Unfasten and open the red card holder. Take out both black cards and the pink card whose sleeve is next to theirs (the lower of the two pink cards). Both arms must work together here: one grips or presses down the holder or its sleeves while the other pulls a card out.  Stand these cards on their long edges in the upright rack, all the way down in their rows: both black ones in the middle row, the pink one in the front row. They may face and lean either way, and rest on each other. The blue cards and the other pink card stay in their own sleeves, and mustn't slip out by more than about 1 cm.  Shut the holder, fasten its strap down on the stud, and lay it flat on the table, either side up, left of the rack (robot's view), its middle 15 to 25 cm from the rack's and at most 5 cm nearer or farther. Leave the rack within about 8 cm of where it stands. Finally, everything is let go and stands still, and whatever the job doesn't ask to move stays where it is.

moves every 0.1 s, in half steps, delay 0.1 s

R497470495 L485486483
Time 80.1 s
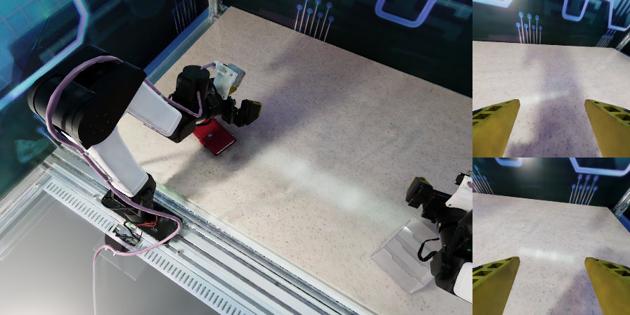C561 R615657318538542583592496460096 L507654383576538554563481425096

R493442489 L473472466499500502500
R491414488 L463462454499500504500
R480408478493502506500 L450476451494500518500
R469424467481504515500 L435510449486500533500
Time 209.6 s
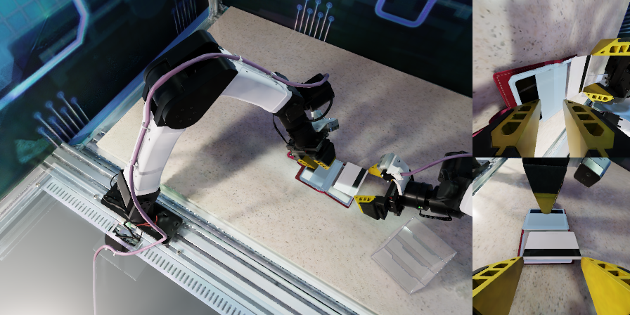C561 R574669325433558548558499582084 L553670337553573457559432456033

R495500483 L463580491499496529500
R495500483 L461580492499496529500
R496500485 L463580491499496529500
R496500485 L463580491499496529500
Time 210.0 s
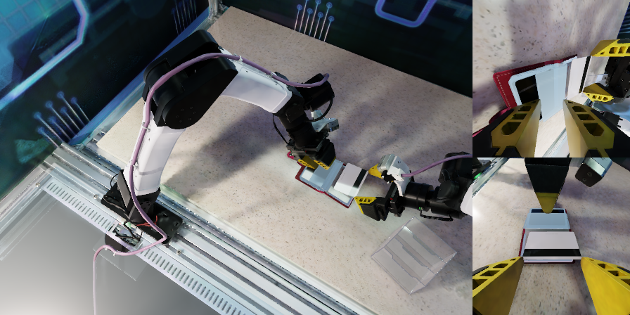C561 R574670324433558547557500582084 L553670337553573457559432456033

R497498488 L463580491499496529500
R498496492 L461578492499496529500
R499496498 L461580492499496529500
L463580491499496529500
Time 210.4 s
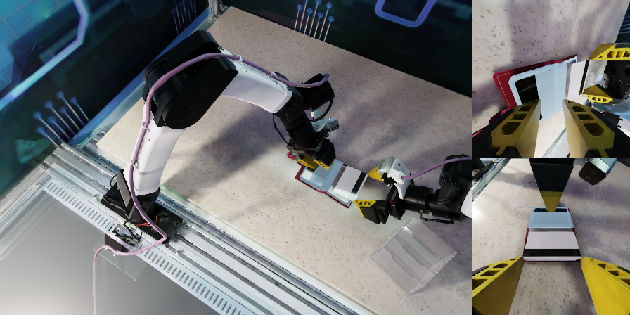C561 R574669323433558546557500582084 L553670337553573457559432456033

L463580491499496529500
L461580492499496529500
R503480497496506499500 L475560475499494521500
R505460495492510500500 L487542458500494515500
R507446488488518501500 L499544471500494508500
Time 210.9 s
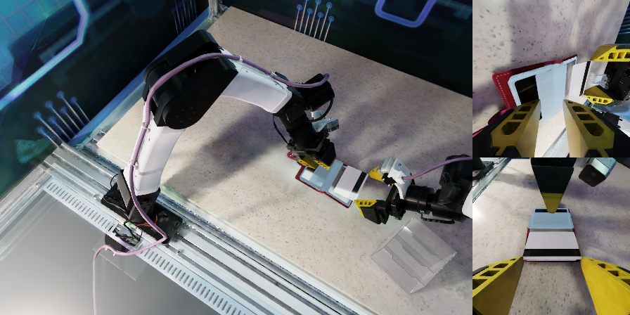C561 R574667322433557547558500582084 L554670336555572458558431457033

R510446483482524501500 L506544490499494502500
R513458470472534503500 L502532506500494506500
R515470461464542503500 L501522512498494509500
R517478452457548503500 L501512510498494509500
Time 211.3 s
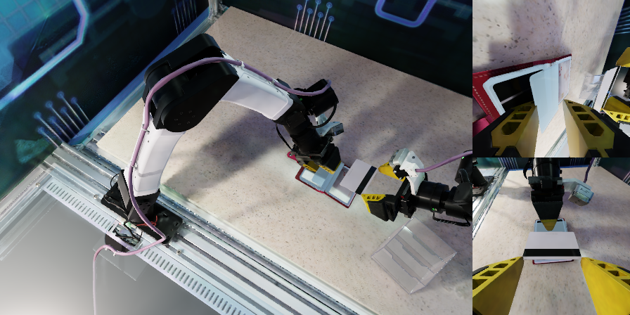C561 R574656319437558552566505575084 L556670334556571458557430457033

R519480454457550501500 L503502510498494509500
R521486453457552501500 L504494507498496509500
R523492453457552501500 L503488505498496509500
R523500453455554501500 L505484503498496509500
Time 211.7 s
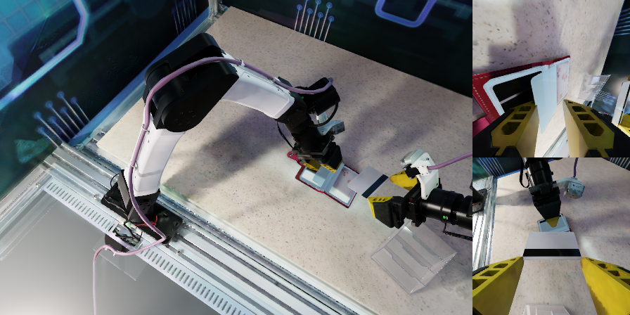C561 R575649311447565554580517558084 L557668334556572458557430457033

R524502457455554501500 L504484499498496509500
R524504457457554501500 L505484497500496508500
R523504455457554501500 L507484494500496506500
R523506453459554500500 L505488495500498506500
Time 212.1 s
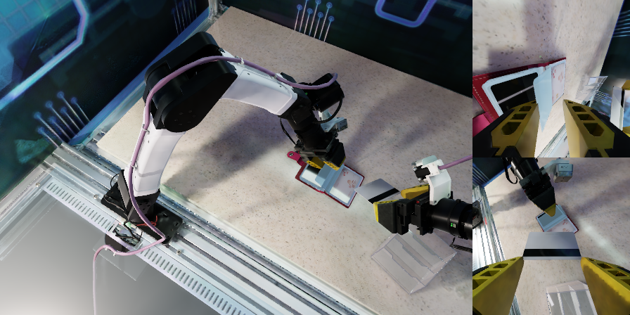C561 R576646304457573553590528535084 L558666334555572458559431458033

R523504453458554498500 L503490497
R525504452458554498500 L502492499
R525504452458554498500 L502494499
R523502455460552498500 L502496499
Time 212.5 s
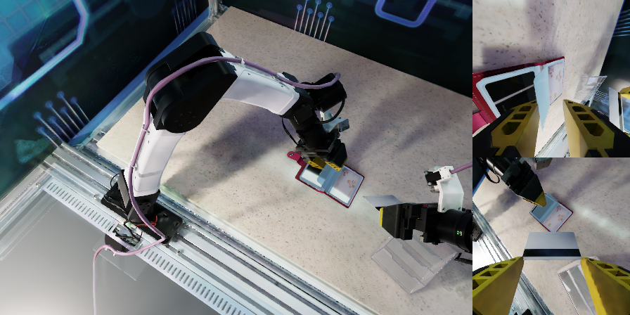C561 R577645295467582547593536504084 L558666334555573458559431458033

R524496457462552496500 L502494499
R525494460463550493500 L502496499
R527490462465550493500
R527492462465550493500
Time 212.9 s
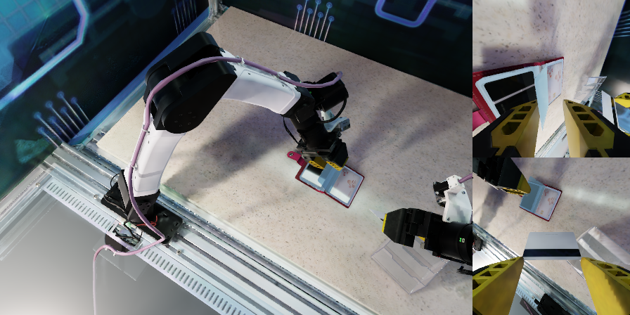C561 R578645288474588539590537478084 L558665334554574459561432458033

R529496459467552492500
R526498458466550490500
R528500458466550490500
R527502462466548490500
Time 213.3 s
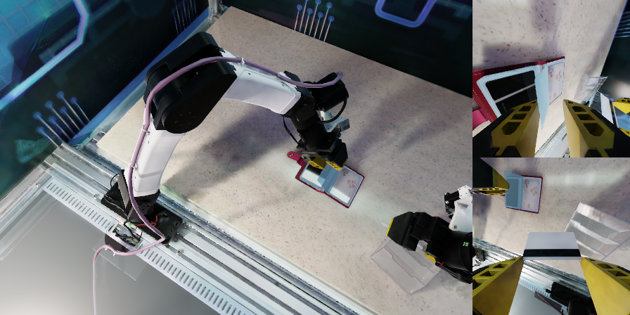C561 R579646282478593531583534456084 L558665334554574459561433459033

R528502466470544489500
R528502472474538488500
R527498483482526486500
R526498487486522485500
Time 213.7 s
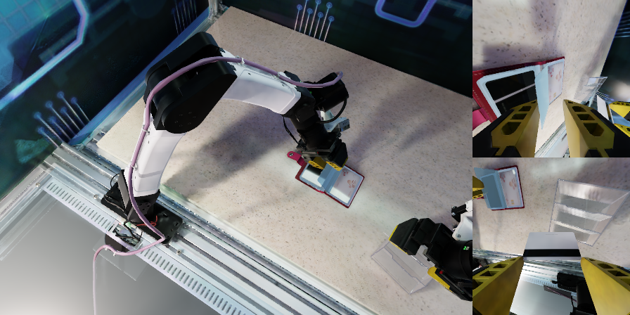C561 R579647277481596522573529439084 L558665334554574459561433459033

R526498489486520487500
R526498487486520487500
R525500485484522488500
R527502483484522486500
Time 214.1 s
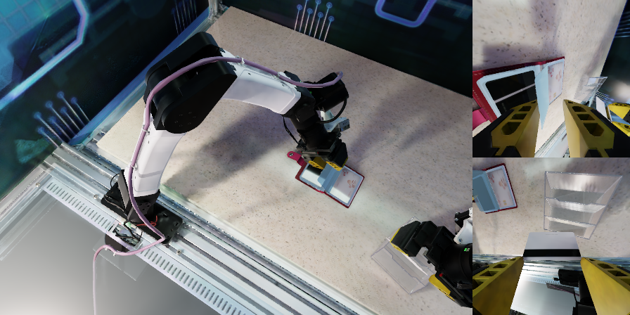C561 R579648274482597518568526431084 L558665334554574459561433459033

R526500487486518485500
R525500493490512486500
R524498496492508486500
R524498498492506486500
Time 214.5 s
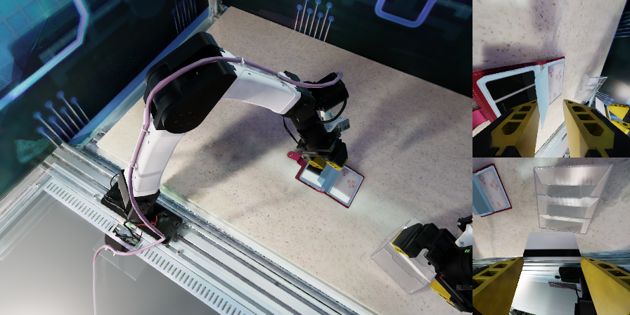C561 R580648273482597516565524428084 L558665334554574459561433459033

R524498498492506486500
R525498500494506485500
R523498500495504487500
R517498502496502491500
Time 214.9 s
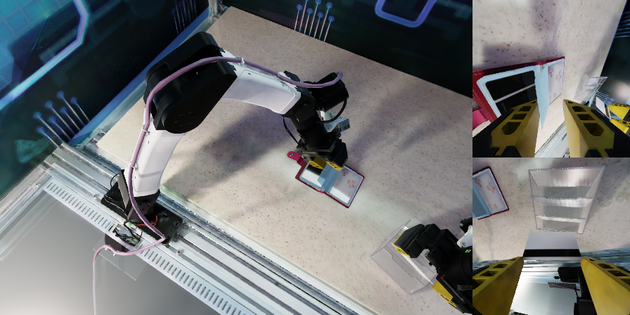C561 R582647273487598515564520426084 L558665334554574459561433459033

R511500501497500495500
R504502501
hold
hold
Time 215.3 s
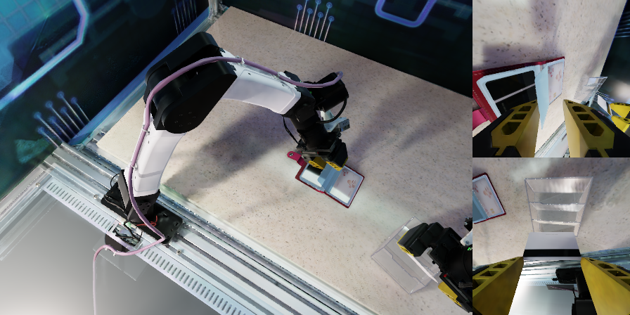C561 R583648273489599513564517425084 L558665334554574459561433459033

hold
hold
R501510504493500504500 L509496494500500500512
R503520505486500508500 L515494488500500500512
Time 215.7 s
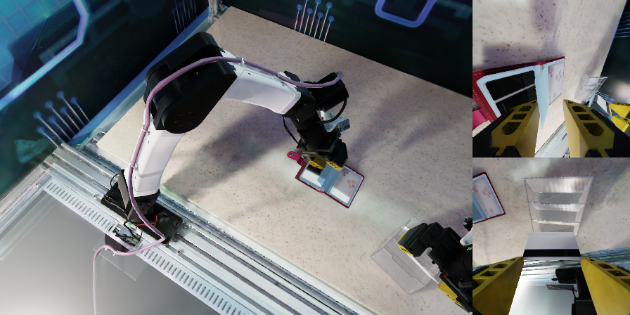C561 R583648273489599513564517425084 L559665334554574459561432458039

R504530507478502510500 L522492482500500500507
R506534507478502512500 L524498479
R506536507476502512500 L526502481
R504538509476502512500 L527508483
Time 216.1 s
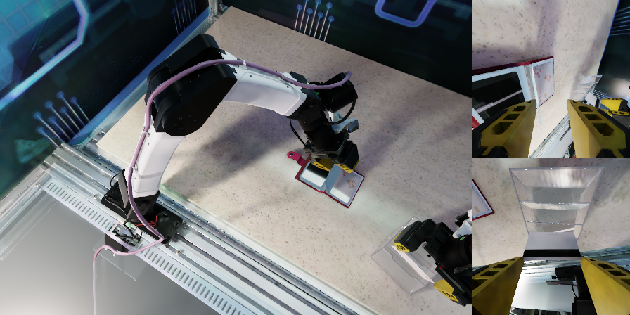C561 R584654274482598497563509423084 L564660329556572459557431456045

R504536509476500512500 L528518480498496507500
R502536508478500510500 L526530479499496511500
R502530506482500509500 L522542480500496515500
R499526502486500508500 L521546484505496517500
